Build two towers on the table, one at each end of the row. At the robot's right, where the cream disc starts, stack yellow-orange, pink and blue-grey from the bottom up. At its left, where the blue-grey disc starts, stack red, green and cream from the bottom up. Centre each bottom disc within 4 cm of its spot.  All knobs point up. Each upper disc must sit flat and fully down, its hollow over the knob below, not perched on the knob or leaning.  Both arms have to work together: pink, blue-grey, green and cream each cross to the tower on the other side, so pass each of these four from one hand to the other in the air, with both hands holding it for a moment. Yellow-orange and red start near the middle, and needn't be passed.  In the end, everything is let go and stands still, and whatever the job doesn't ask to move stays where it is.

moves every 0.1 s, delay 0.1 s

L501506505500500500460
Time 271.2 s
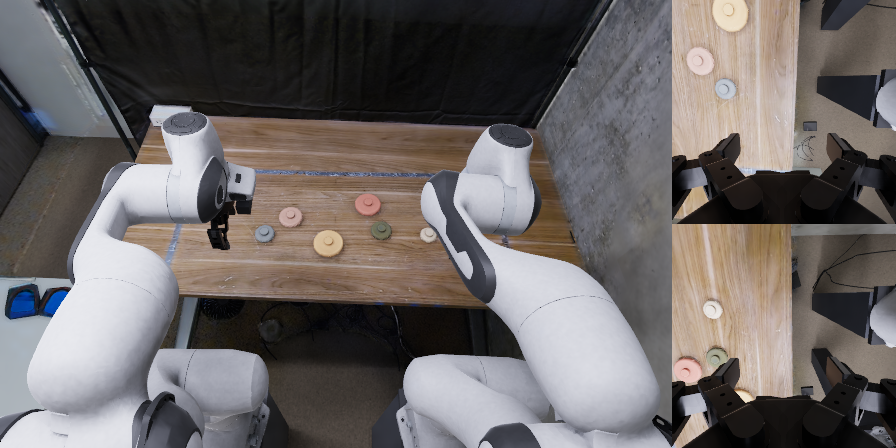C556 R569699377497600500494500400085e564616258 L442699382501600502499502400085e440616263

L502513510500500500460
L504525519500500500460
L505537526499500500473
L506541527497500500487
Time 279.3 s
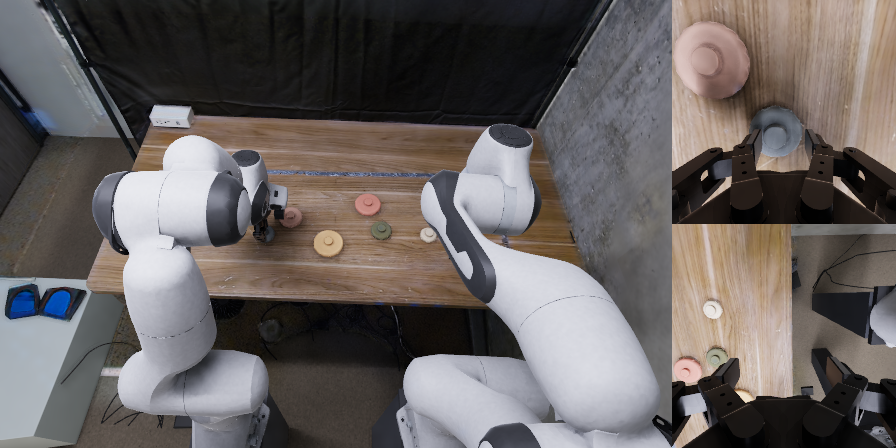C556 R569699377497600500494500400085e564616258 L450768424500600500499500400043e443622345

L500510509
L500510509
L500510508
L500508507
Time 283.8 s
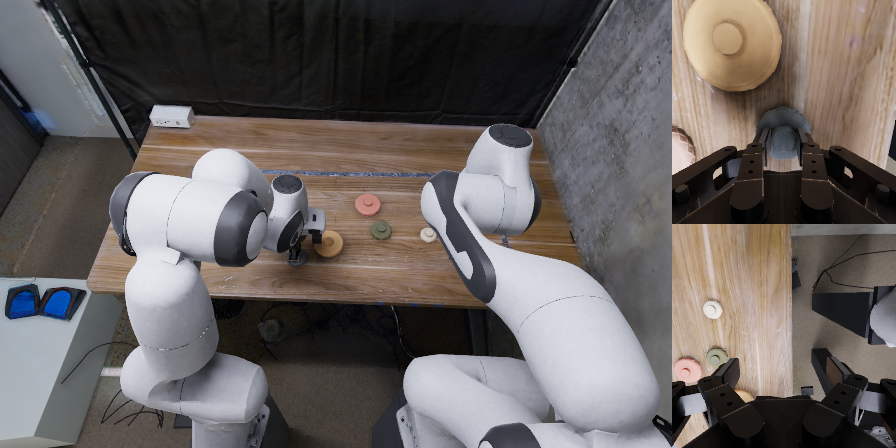C556 R569699377497600500494500400085e564616258 L476769406500600500499500400025e451619338

L500496499500500500521
L500496499500500500526
L500497498500500500520
L499497497499500500509
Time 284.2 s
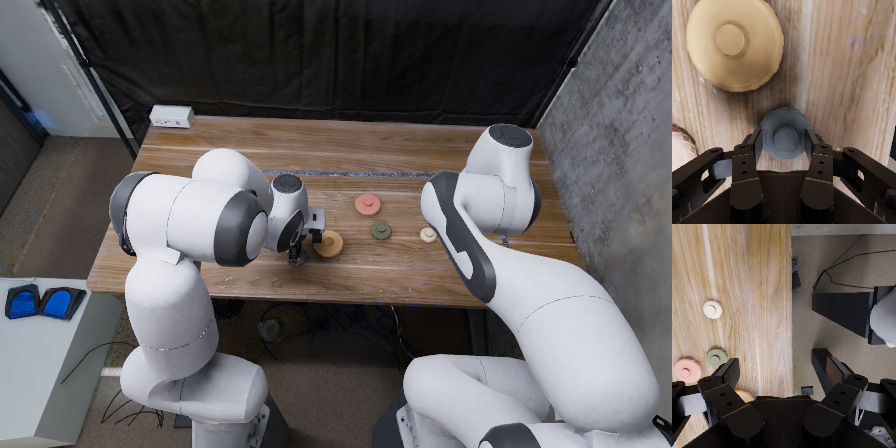C556 R569699377497600500494500400085e564616258 L476769407500600500499500400051e451619338

L499498496
L499498496
L499498496
L499498496
L499498496
L499498496
L499498497
L500489498
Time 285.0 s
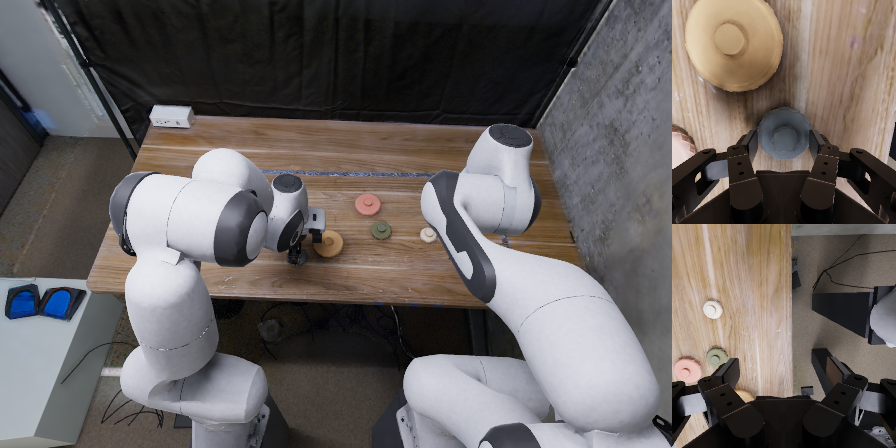C556 R569699377497600500494500400085e564616258 L476769406500600500499500400051e451618338

L501480499
L513471509
L525464519
L536468527
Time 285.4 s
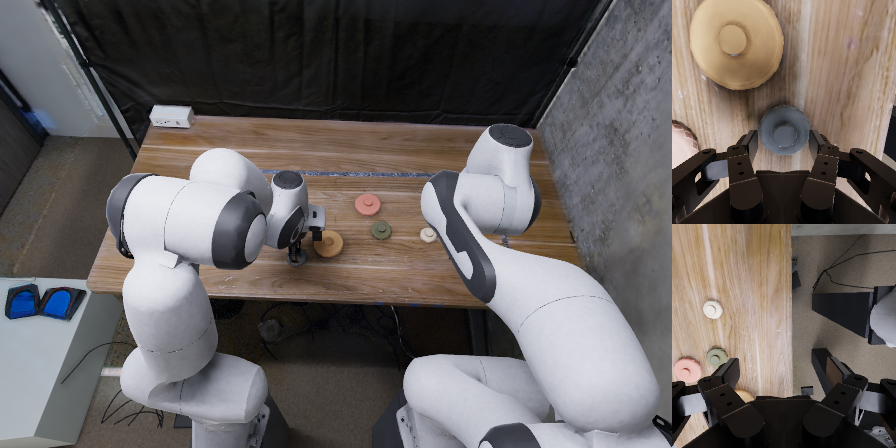C556 R569699377497600500494500400085e564616258 L477765408499600499499499400051e451618336

L542476530
L544485531
L534494523
L534501525
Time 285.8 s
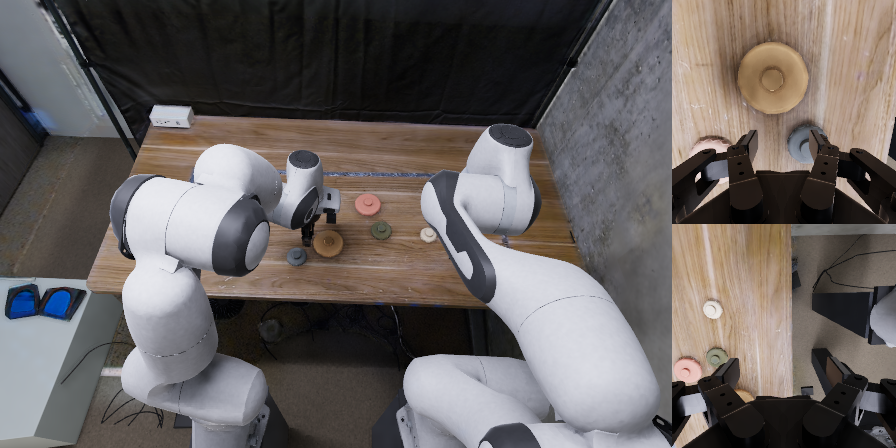C556 R569699377497600500494500400085e564616258 L488756417500600501497501400051e453618336

L535506528
L539506532
L534506528
L535506529
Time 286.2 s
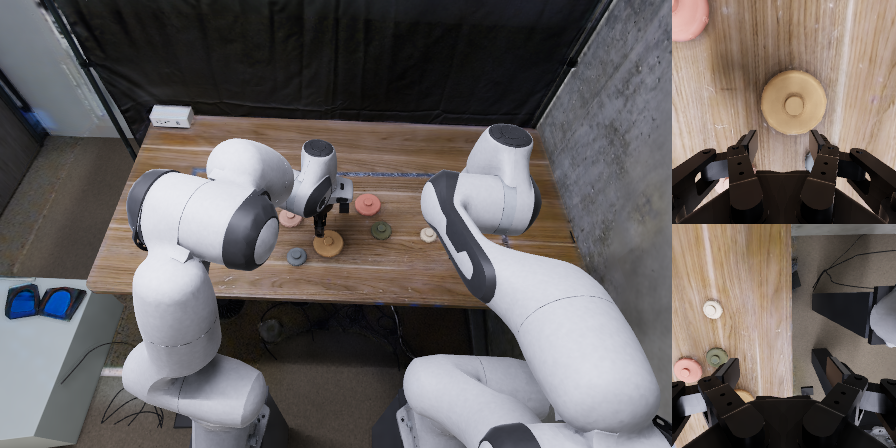C556 R569699377497600500494500400085e564616258 L496756424500600500498500400051e456621340

L536505531
L539504534
L533504529
L535505530
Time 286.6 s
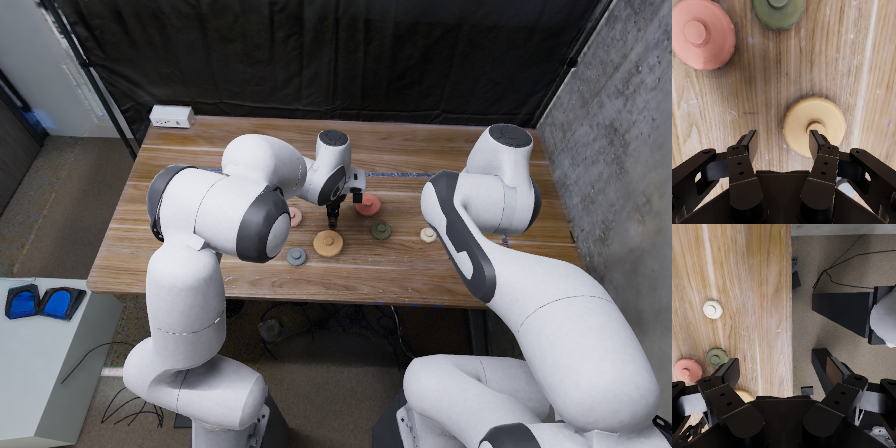C556 R569699377497600500494500400085e564616258 L506756432501600499498499400051e459626346

L536506532
L539505535
L532505530
L533508532
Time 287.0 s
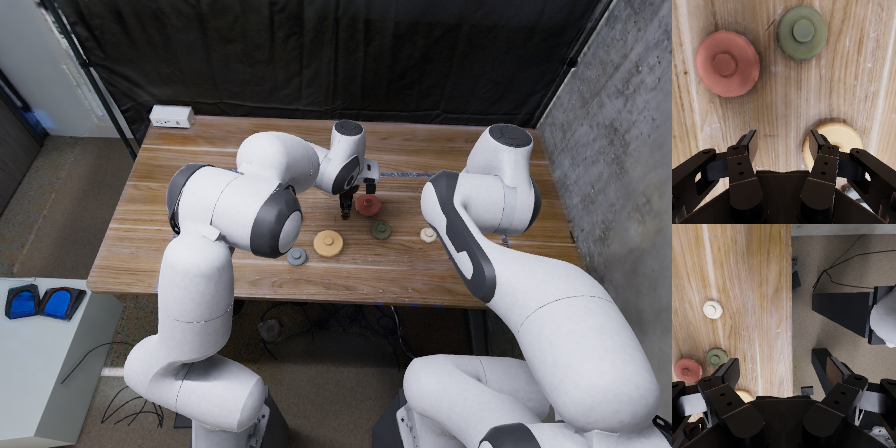C556 R569699377497600500494500400085e564616258 L515756439501600499498499400051e464632351

L533510533
L537511537
L530510532
L528516530502499502500
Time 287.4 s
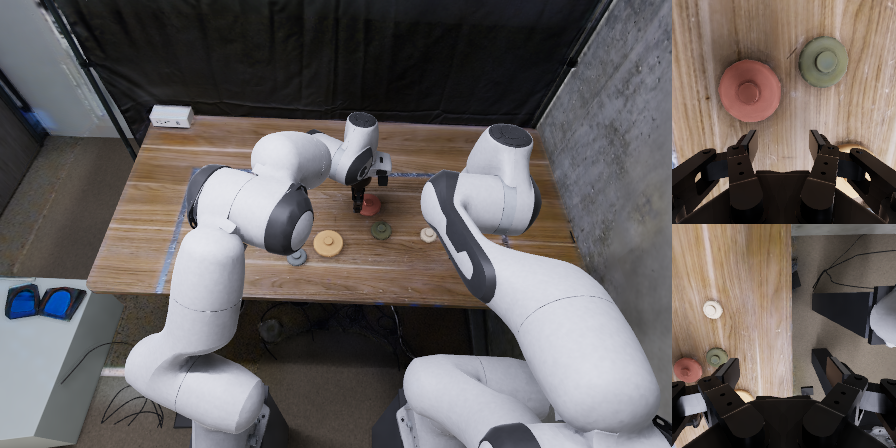C556 R569699377497600500494500400085e564616258 L524757446502600498498498400051e468639357

L523520527502499502500
L520521525502499503500
L517520523502499503500
L512514519502499503500
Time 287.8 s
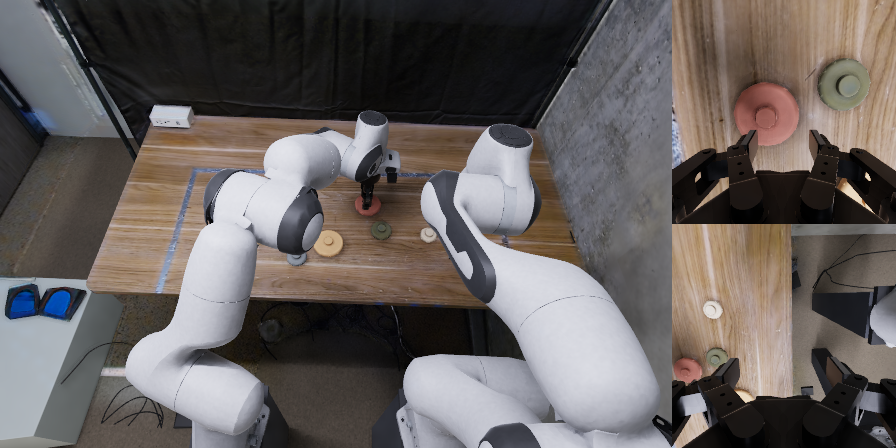C556 R569699377497600500494500400085e564616258 L530762451502600498498498400051e471647361

L507513516502499502500
L503512512502499502500
L501512510502499502500
L501512509502499502500
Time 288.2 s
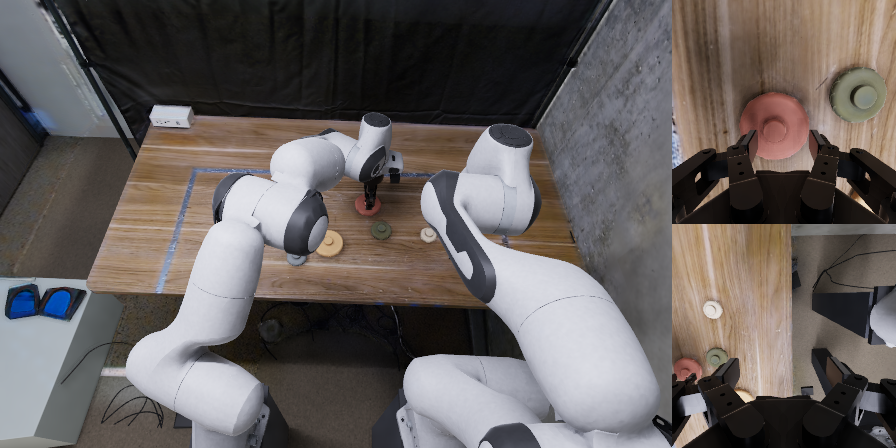C556 R569699377497600500494500400085e564616258 L532766453502600497498497400051e473651363

L501511509503499502500
L502511509503500502500
L502511510503500502500
L503509510504500502500
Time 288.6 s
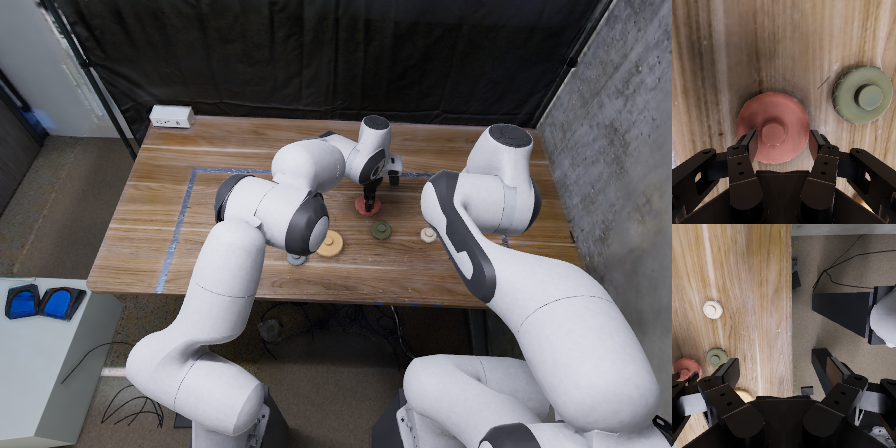C556 R569699377497600500494500400085e564616258 L532768453501600497498497400051e473653364

L503506510504499502500
L503504510504499501500
L502503510504499501500
L502502510504500501500
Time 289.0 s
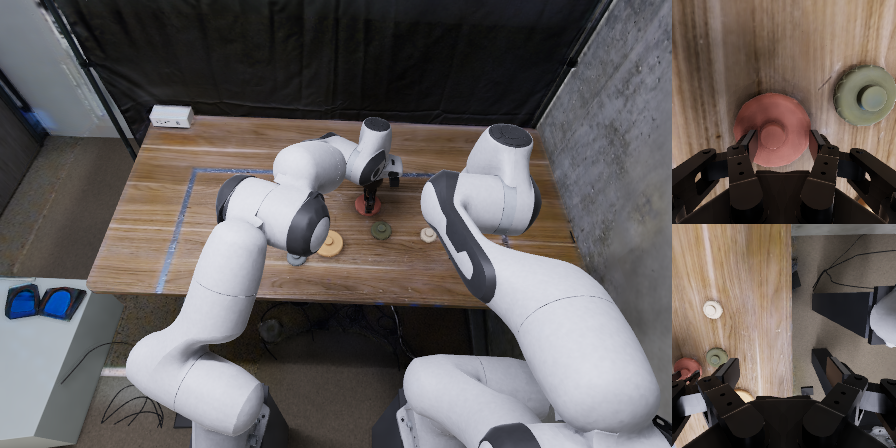C556 R569699377497600500494500400085e564616258 L532769453501600496498496400051e474654364

L502502510504500501500
L502503509503499501500
L502503506
L502502503
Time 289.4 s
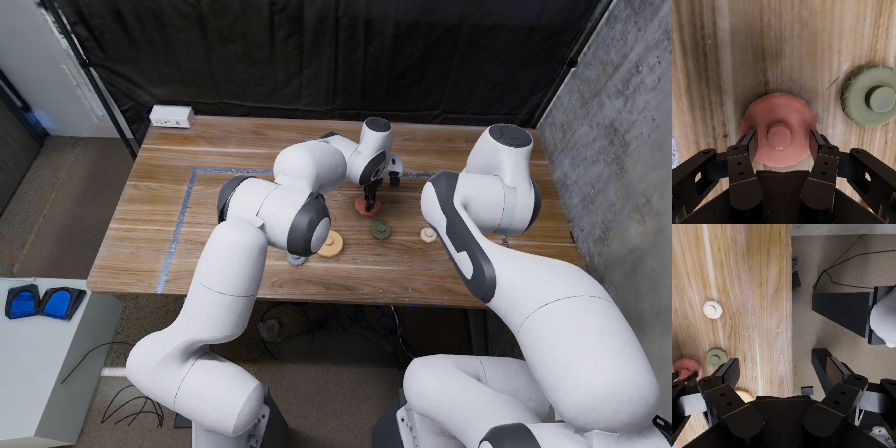C556 R569699377497600500494500400085e564616258 L532770455500600499499499400051e474655364

L501501502
hold
hold
hold
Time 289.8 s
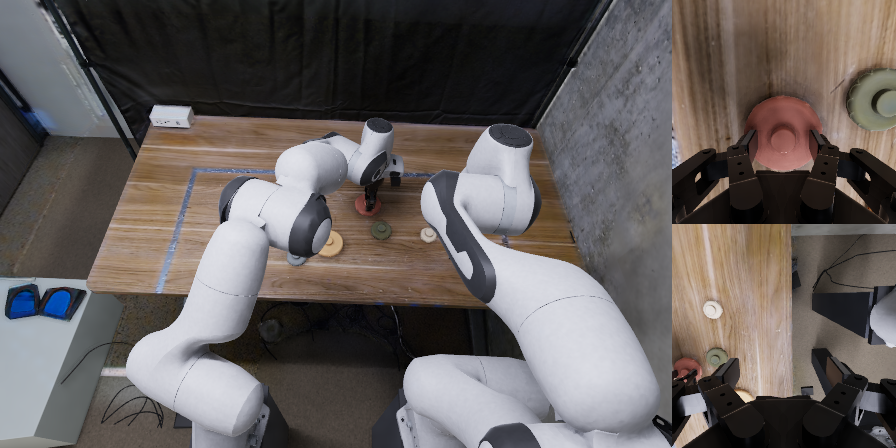C556 R569699377497600500494500400085e564616258 L532770455500600500499500400051e474656365

hold
L499499498
L499499498
L499499498
L499499498
L499499498
L499499498
L499499498
L499499498
L499499498
L499499498
L499499498
R497505505500496500466 L499499498500501500460
R495511510500492500466 L499499498500500500460
R490521520500485500466 L499499498500500500460
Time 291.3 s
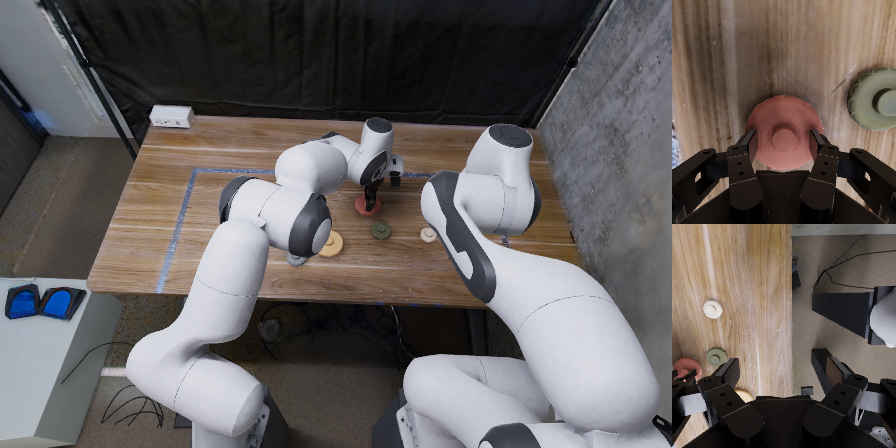C556 R569699377497600500496500400070e564616260 L532770456500600500499500400037e474656365

R486531528500480500482 L499500498500500500463
R487529524499483500500 L499502497499500500475
R487533526498482500500 L499494497499500500475
R487533529498480500500 L499486497499500500475
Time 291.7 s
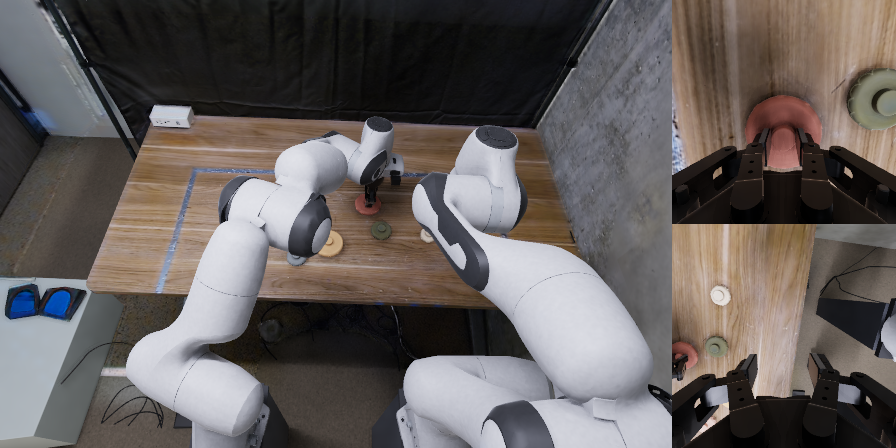C556 R565706383497600501513501401052e566613266 L533769456500600500499500400025e474655364

R490525524499483500500 L499486497
R489526527499482499500 L490475495
R488528530499480499500 L481465493
R491523526499483499500 L481467493
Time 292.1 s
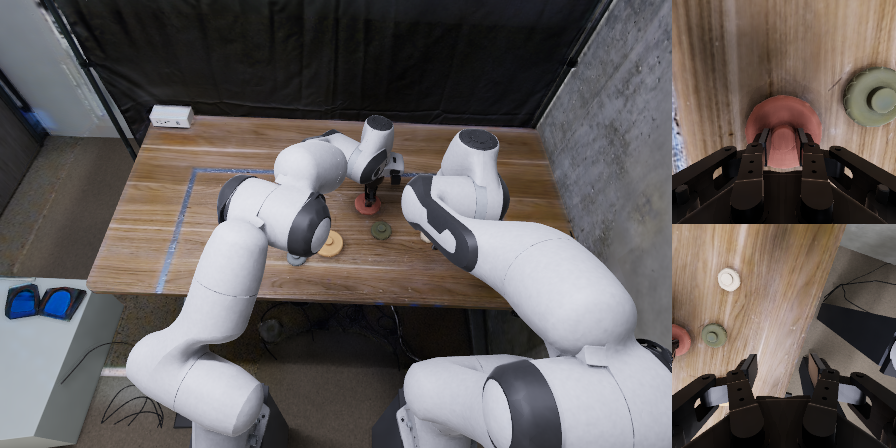C556 R561714390497600501531502405052e567610276 L531766455500600500499500400025e473652363

R492524526499484499500 L470470489
R492524526499484499500 L463475486
R492525527499483499500 L457480483
R494519522499487499500 L467485487
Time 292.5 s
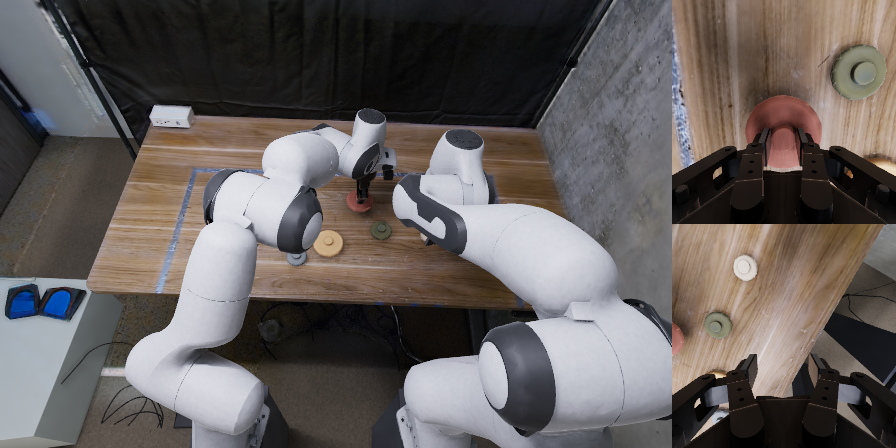C556 R558720396497600500545501411052e567608286 L522760452498600499501499400025e469644360

R494520522499487499500 L466487487500503498490
R493521524500485499500 L465489486501503497490
R491524526500483499500 L461490485501503497490
R493520521500487499500 L470491489501502497490
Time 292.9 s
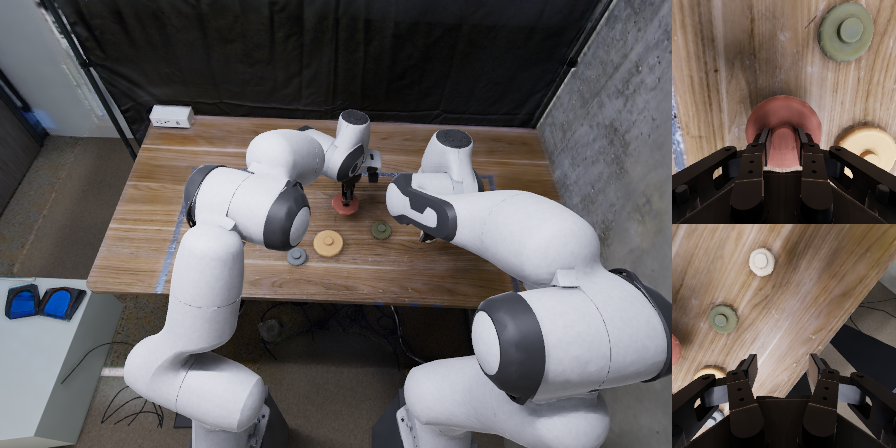C556 R556725401497600500557502418052e566608295 L511759448497600499501499400025e464637357

R493522522499487499500 L468491488501502497490
R492523524499485499500 L466491489501502497490
R491525526500483499500 L461491487501502497490
R493521522500487499500 L470491491501502497490
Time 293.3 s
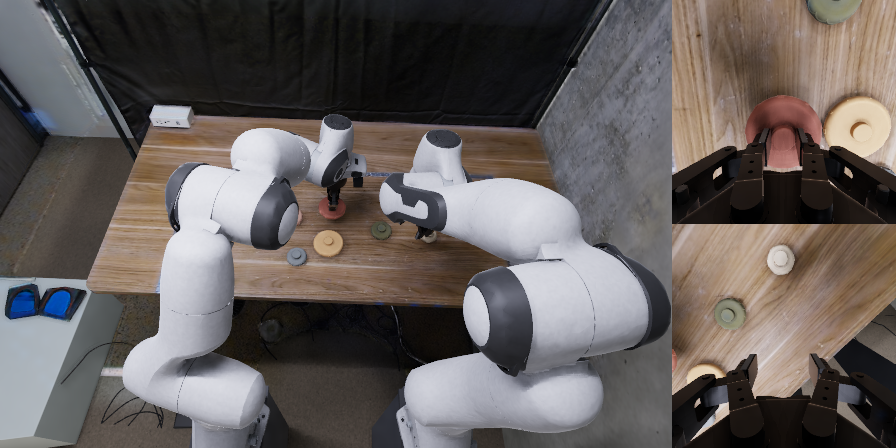C556 R553730406498600500568501426052e565608303 L500758443497600499501499400025e459632353

R492522523499487499500 L468491490501502497490
R492523524499486499500 L467491490501502496490
R491525526500484499500 L462491488501502496490
R492521522500487499500 L471491491501502496490
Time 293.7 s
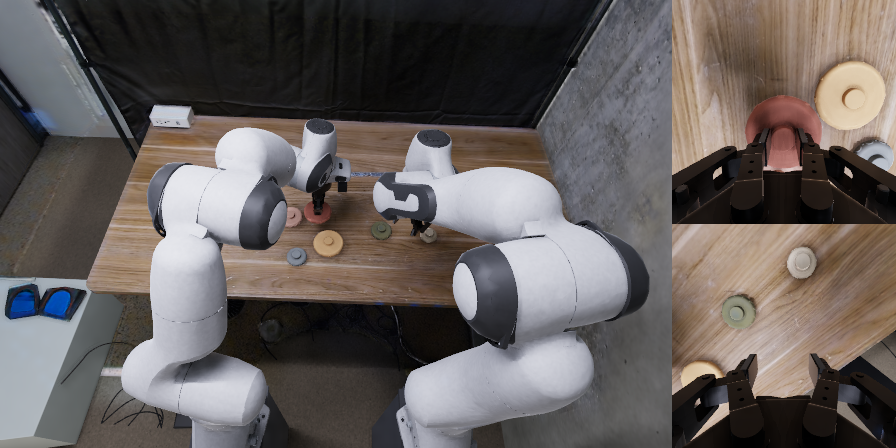C556 R551736411499600499577501436052e564609311 L488758440496600499500499400025e455628350

R492523522500487500500 L469491491501501496490
R491524523500485500500 L468490490501501496490
R489526525500484500500 L464491489501501496490
R490522521500488500500 L472491493501501496490
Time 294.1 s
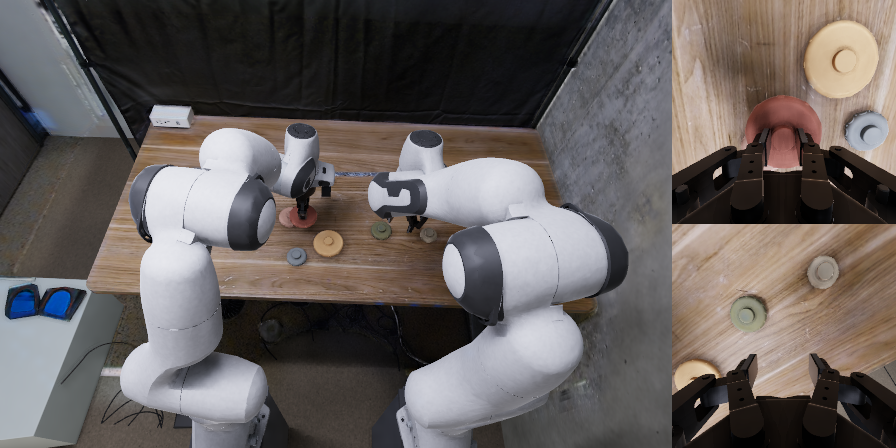C556 R549741416499600500585500447052e562611319 L477758435496600498500498400025e451625347

R489524521500487500500 L470492492502501496490
R488526522500485500500 L468493492502501496490
R487528524500484500500 L464495490502501496490
R489523520500488500500 L472494493502501496490
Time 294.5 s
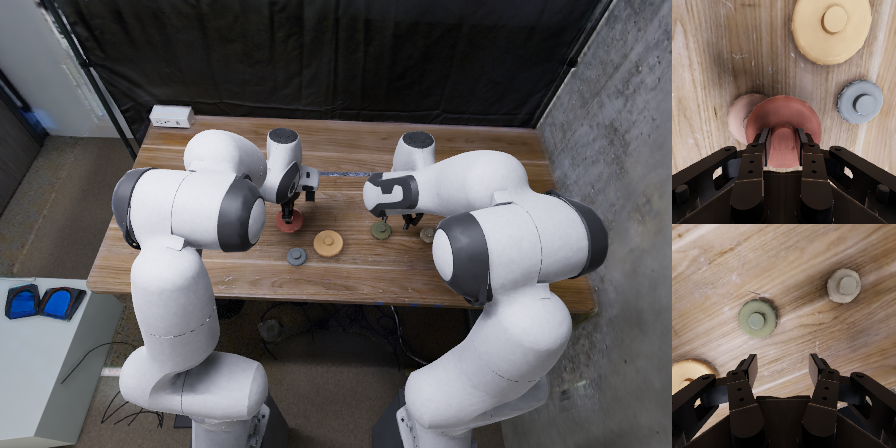C556 R547747420500600499591500459052e560614327 L467759431496600498499498400025e448622344

R489527520500487500500 L471497493502501496490
R490529521500484500500 L469500493502501496490
R490531521500483500500 L468503493502501496490
R491534521500483500500 L472508495502501496490
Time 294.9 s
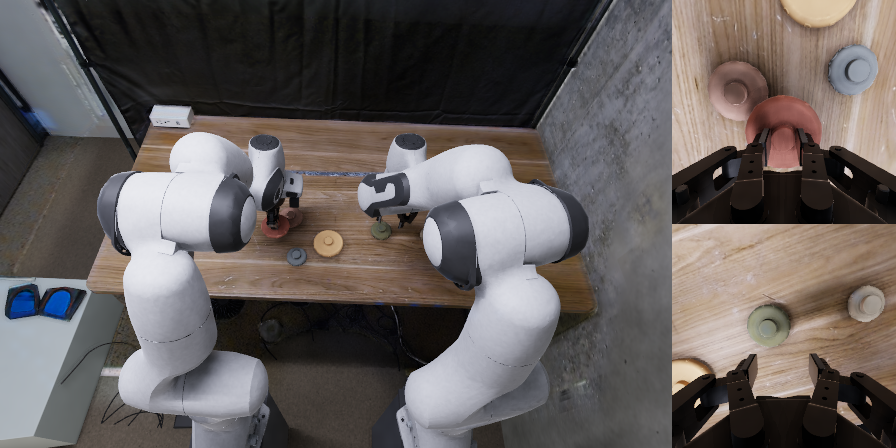C556 R544753424500600499596500472052e559618334 L456761427497600498499498400025e445621342

R492535519500484500500 L479510498502500496490
R494533517500485500500 L487510502502500497490
R496529514501487500500 L493510505502501497490
R499524512501490499500 L498510508502501497490
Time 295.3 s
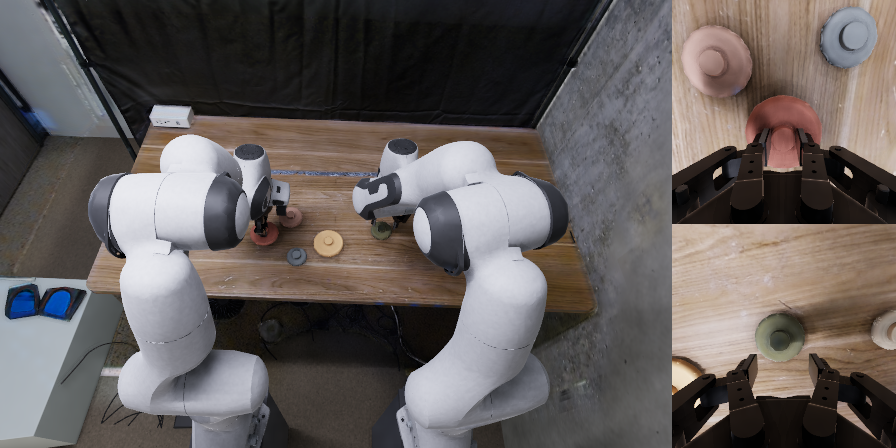C556 R542762428499600499599500486052e557622341 L450764424497600498500498400025e443621342

R500519509501494499500 L500511510502501497490
R500516507500496499500 L500511512502501497490
R500514506500497500500 L500511513502501497490
R500514506501497500500 L500511513502501497490
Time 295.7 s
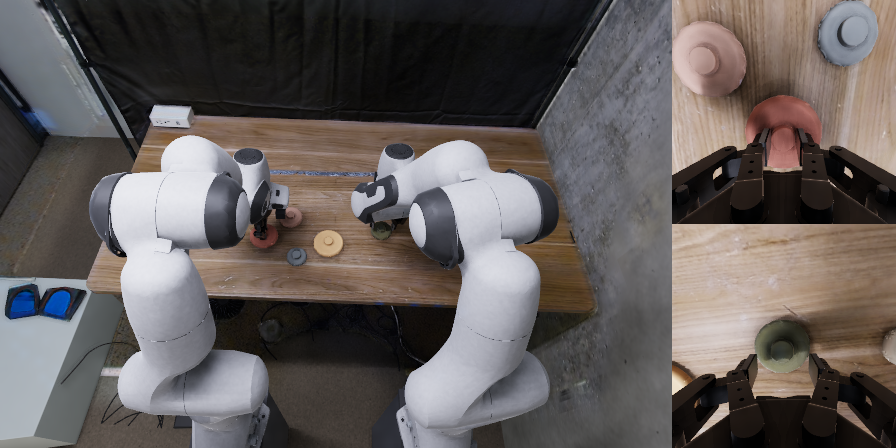C556 R541766428500600499599500489052e557625344 L450767423498600499500498400025e443621343

R501515506501497500500 L499511513501501497490
R501514506 L499510513501501497490
R501512505 L499507514502501497490
R500509506 L500505515502501497490
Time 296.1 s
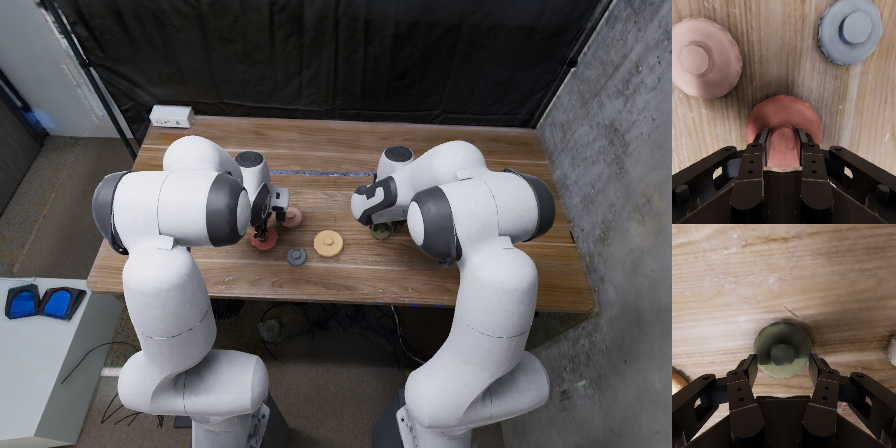C556 R542768429500600499599500490052e556626346 L450769423498600498499498400025e443622345

R500507506 L500504515502501497490
R500506506 L500503514502500497490
R501505505 L500503514502500497490
R501506505 L500503513
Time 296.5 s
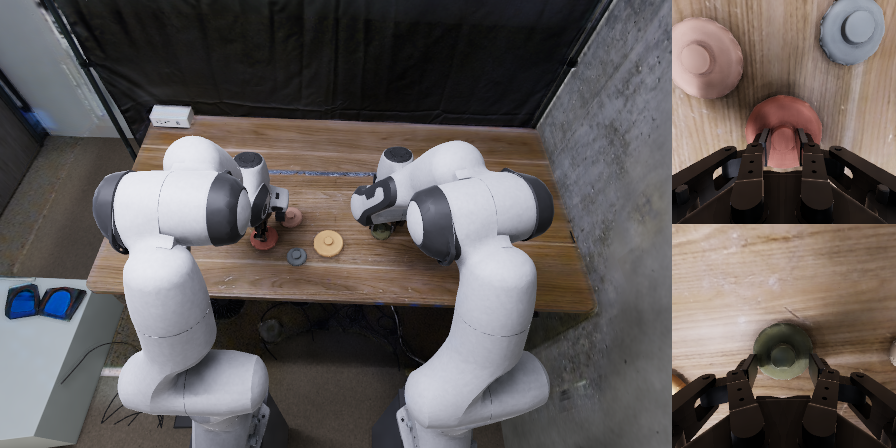C556 R541769429500600499600500490052e556626347 L450769424499600499500499400025e443622345

R501506504 L500503511
R501505503 L501503508
R500503502 L501502504
L501502502
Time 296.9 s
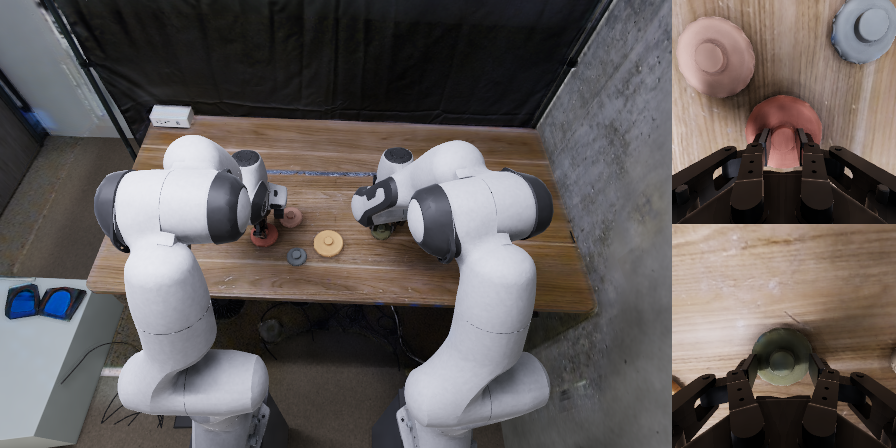C556 R542770430500600500600500492052e557627348 L450769426500600500499500400025e443623346

L501502500
L501502500
L501502500
L501502500
L501502500
R500499499500500500460 L501499499499501500521
R500499499500500500460 L500497499499501500521
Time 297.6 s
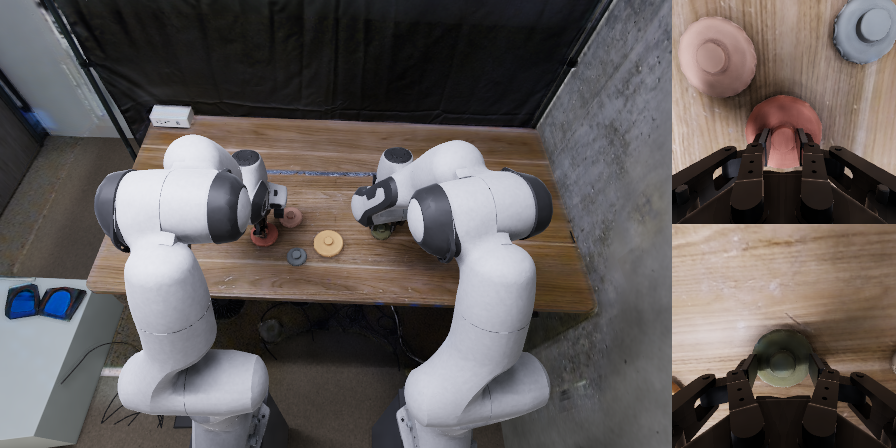C556 R542770430500600500600500492051e557627348 L450769426500600500499500400025e443623347

R500499499500500500460 L500497499499500500526
R500502497499500500463 L500497498499500500520
R500504496499500500475 L500497497499500500509
R500504496499500500475 L500497496
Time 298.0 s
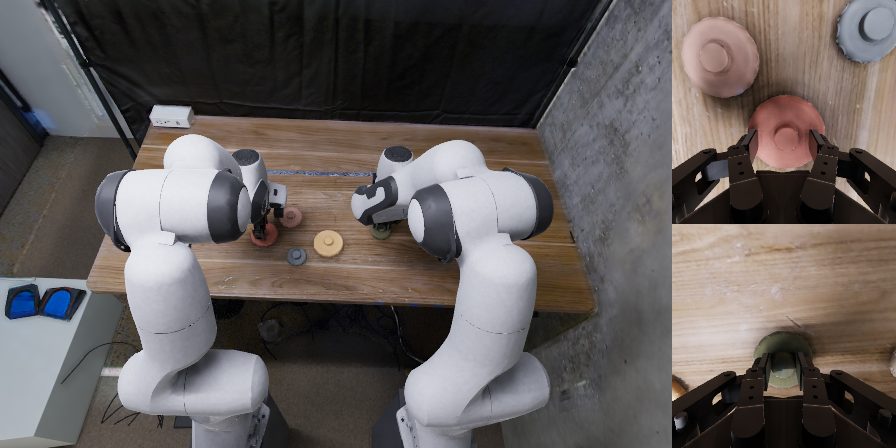C556 R541769431500600501600500492026e557627347 L449769427500600501499501400051e442623347

R500504496499500500475 L500497495
R500504496 L500496495
R500504496 L500496495
R500504496 L500497495
R500504496 L500496496
R500504496 L501496496
R500496496 L501488497
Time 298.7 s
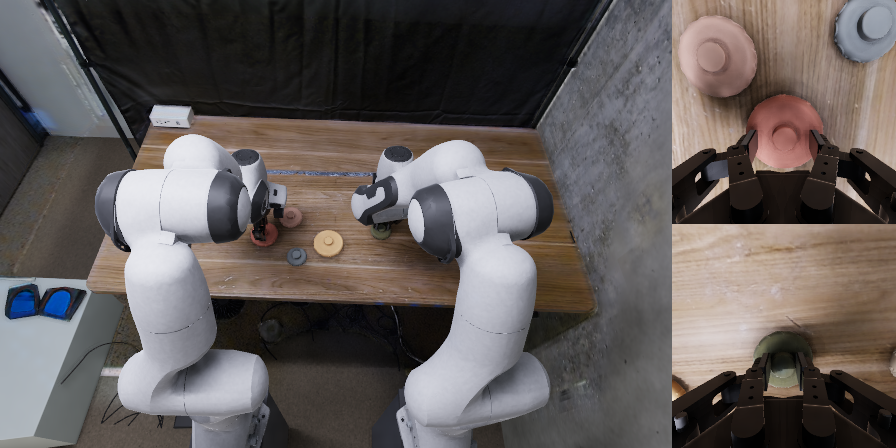C556 R541769431500600501600500492026e557627347 L449769426500600500499500400051e442623346

R500489496 L501481498
R498477495 L505469498501500499533
R497466495 L509459497501500498533
R497467494 L517460494501499491533
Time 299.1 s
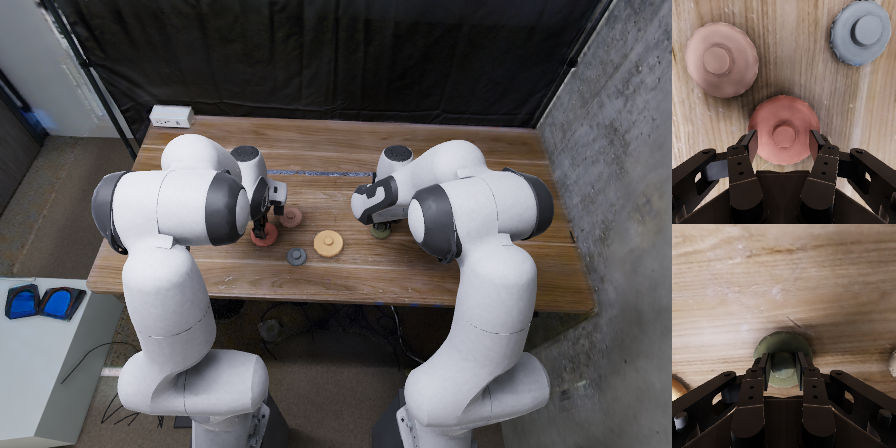C556 R541767432500600501600500493026e557626346 L451764427501600499499499400063e442621343

R499472493 L524465491502497484522
R498477491 L528475488502497479510
R497480490498499500490 L527484486502497478500
R490477488498496500490 L528492485502497478500
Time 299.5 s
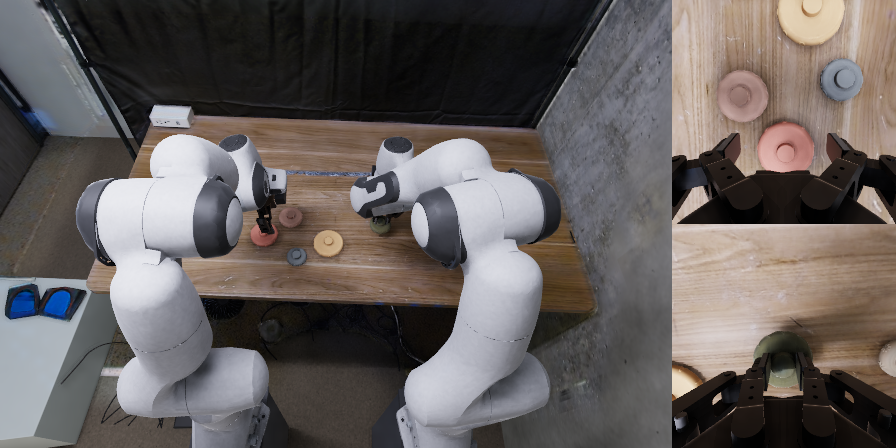C556 R540761432500600501600500493026e557624343 L461754426523597502502501400084e441618337

R484472487498494500490 L530495486502497479500
R477470486499493499490 L531497486501496479500
R472470485499492499490 L532498487501496479500
R468473484499492499490 L532499488501496478500
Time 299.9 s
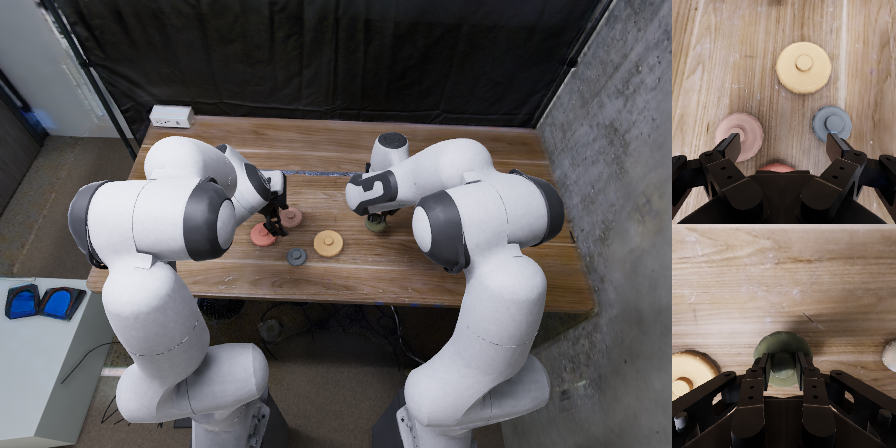C556 R534756431499600501600501500026e557622341 L472752424547588506507503400084e439617336

R466477483499492499490 L531501490501497478500
R466481483499492499490 L531503491501497478500
R467483484499492499490 L531506493500497478500
R469485485498493499490 L531509495500496478500
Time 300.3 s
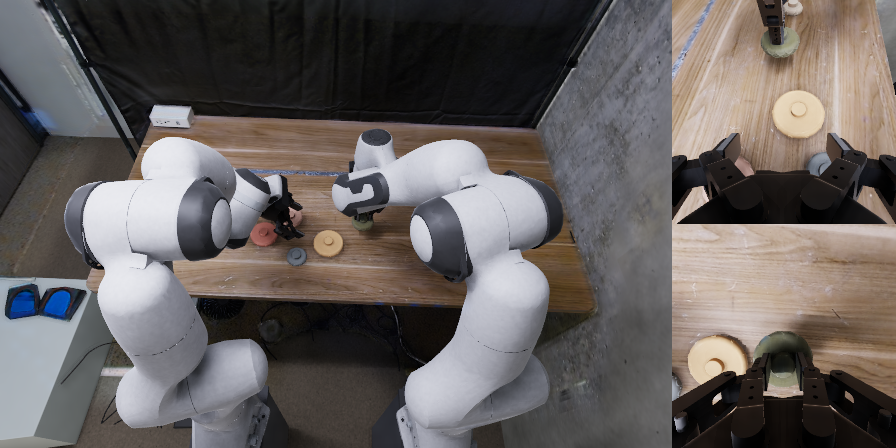C556 R523752428499600501600501509026e555620338 L484749421568573510511504401084e437618337

R471486486498493499490 L532511496500496477500
R474488488499494498490 L533511498500496477500
R476489489499494498490 L533511500499497477500
R485491490499496498490 L522511502499498484500
